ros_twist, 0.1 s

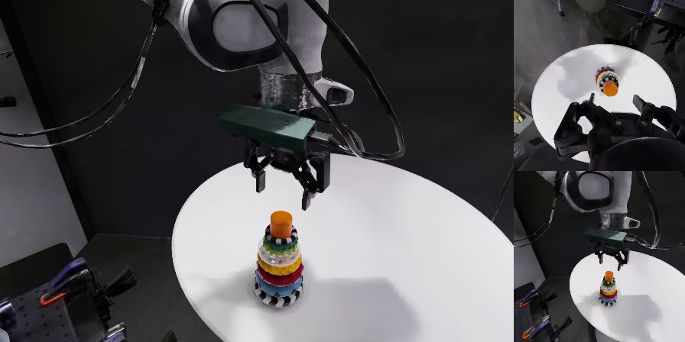R 497 -226 230, 0 0 -100, -21 98 1, 88. Camera 193 -486 503, 60 64 -48, 73 -68 0

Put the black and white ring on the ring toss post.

finished: true
